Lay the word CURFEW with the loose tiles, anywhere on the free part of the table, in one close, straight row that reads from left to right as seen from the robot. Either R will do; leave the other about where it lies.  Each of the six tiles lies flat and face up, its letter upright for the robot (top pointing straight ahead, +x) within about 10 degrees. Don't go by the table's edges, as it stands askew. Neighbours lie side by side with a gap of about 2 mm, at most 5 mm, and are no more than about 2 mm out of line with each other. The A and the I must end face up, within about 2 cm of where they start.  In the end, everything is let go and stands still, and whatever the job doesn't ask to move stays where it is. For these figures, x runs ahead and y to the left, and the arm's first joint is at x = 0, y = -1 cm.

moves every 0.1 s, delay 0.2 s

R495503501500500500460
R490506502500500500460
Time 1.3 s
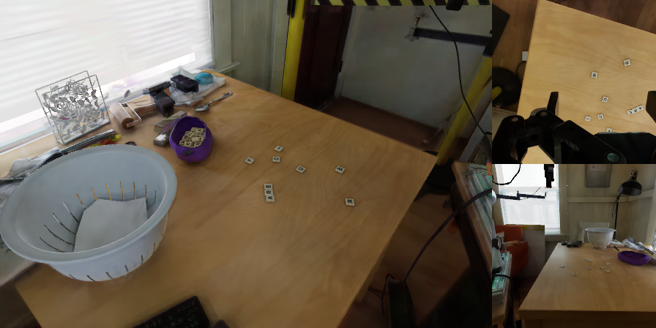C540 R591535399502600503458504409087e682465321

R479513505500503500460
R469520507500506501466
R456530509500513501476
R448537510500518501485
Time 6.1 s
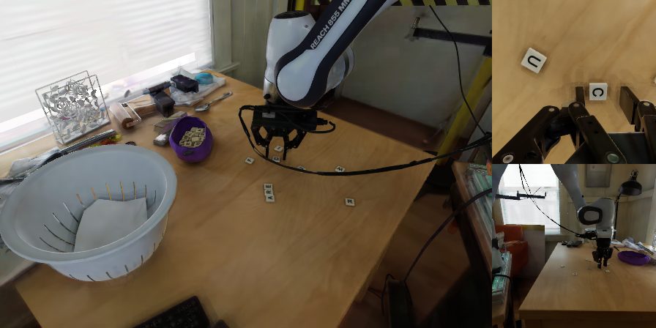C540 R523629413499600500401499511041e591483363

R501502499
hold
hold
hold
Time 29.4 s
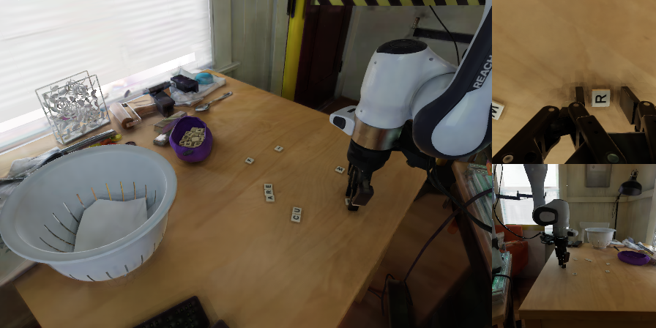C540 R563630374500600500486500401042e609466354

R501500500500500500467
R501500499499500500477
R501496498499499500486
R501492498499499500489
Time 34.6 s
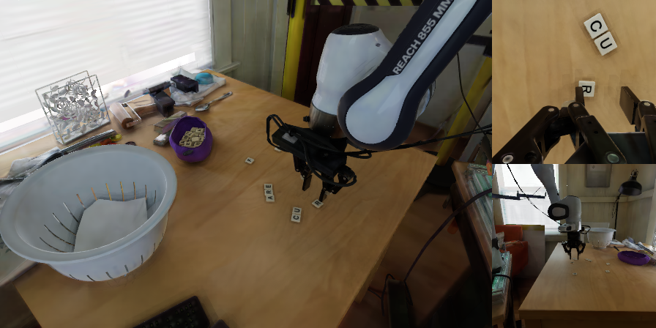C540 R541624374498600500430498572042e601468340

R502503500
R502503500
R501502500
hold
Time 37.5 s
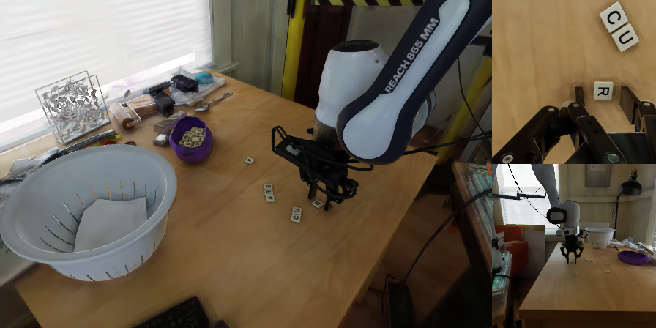C540 R545630373501600500433501574042e597471340

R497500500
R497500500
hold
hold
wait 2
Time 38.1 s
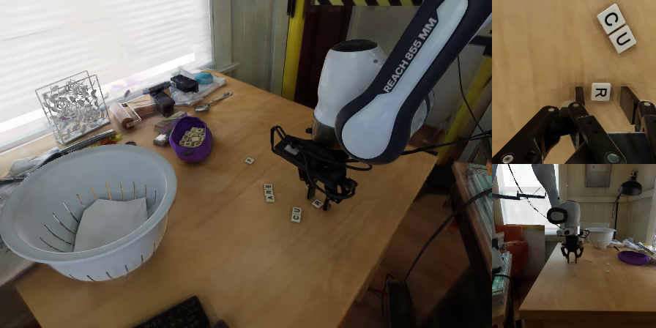C540 R544630373500600500433500574042e597471340

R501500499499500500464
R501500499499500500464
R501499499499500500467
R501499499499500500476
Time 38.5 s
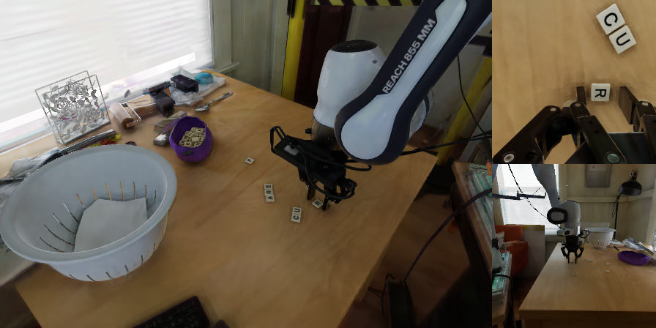C540 R544630373500600500433500574030e597471340

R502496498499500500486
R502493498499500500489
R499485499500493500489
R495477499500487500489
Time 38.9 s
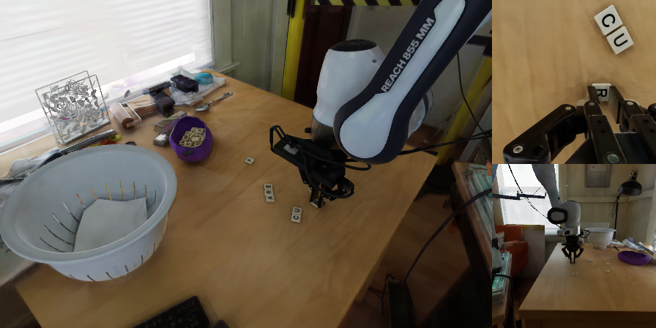C540 R543630373500600500433500574017e597471340

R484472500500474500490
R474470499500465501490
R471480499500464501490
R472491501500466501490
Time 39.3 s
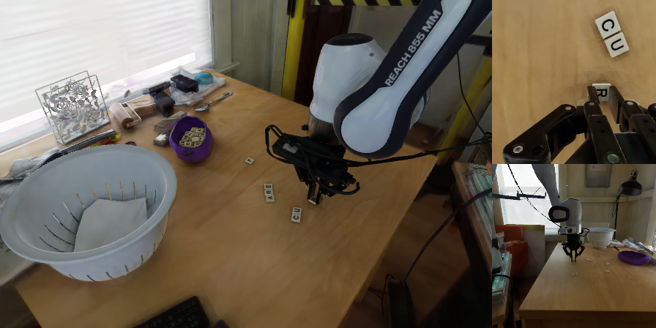C540 R539626374500600500419500559017e599470340

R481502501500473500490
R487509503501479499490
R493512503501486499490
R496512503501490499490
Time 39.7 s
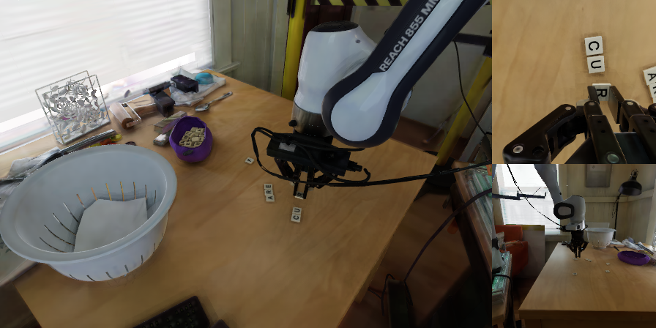C540 R532624373498600499406498535017e599470341

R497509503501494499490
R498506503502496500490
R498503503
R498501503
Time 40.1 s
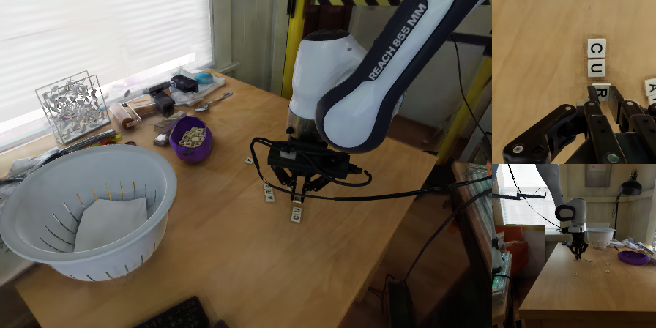C540 R531627373499600499403500526017e596472342

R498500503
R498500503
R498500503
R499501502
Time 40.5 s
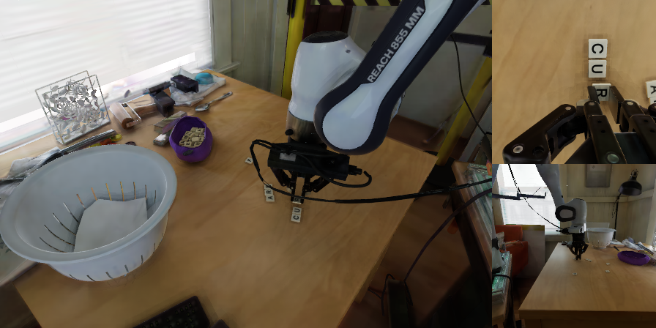C540 R531627373500600499403500525017e596472342

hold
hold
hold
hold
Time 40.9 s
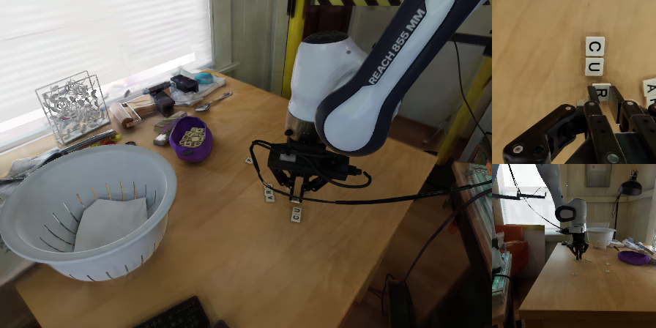C540 R531627374499600500403499523017e595472342

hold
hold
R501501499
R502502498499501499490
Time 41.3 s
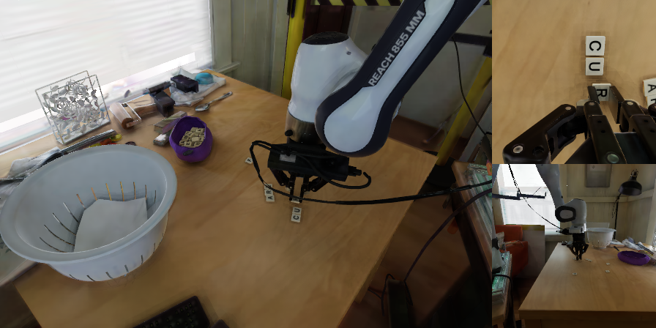C540 R531628374499600500403499524017e595473342

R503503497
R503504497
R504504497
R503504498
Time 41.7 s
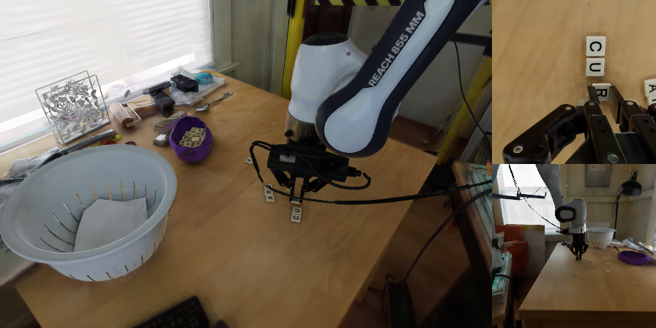C540 R531628374499600500403499524017e595473342

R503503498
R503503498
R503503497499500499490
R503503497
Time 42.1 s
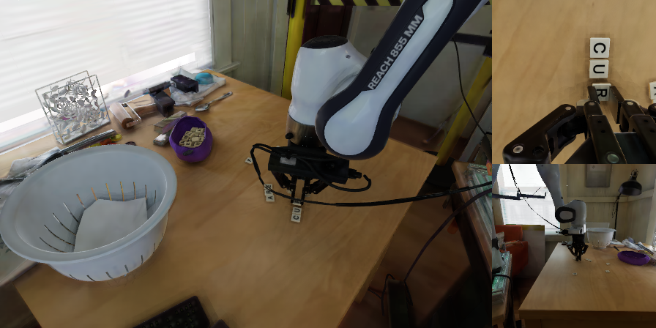C540 R532629373500600500403500524017e594473342

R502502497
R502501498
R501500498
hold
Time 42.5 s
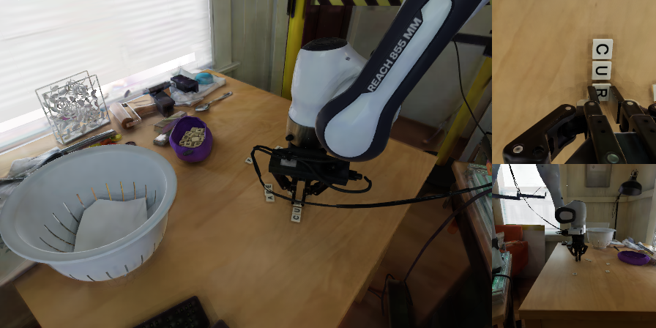C540 R532630373500600500403501524017e594473342

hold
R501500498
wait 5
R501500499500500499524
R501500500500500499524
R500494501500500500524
